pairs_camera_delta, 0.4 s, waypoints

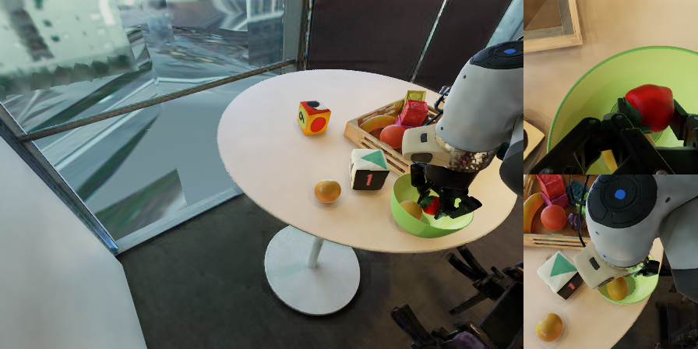R 376 72 560, 22 63 74, 40 64 -66, 42. Camera 499, 0 -70 -72

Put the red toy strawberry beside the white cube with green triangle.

position x=-44 y=-85 z=-31 rotation rx=+1.2 ry=-1.5 rz=+0.1 grip=-40
